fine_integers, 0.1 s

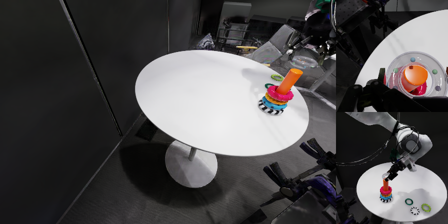R 486 -121 218, -45 52 -73, 75 66 0, 86. Camera 281 530 447, 62 -31 -73, -43 -90 1
48599,-12080,21804,-10039,-22077,-4048,8571

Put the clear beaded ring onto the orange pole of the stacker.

48044,-10729,22129,-10329,-22137,-3966,4548
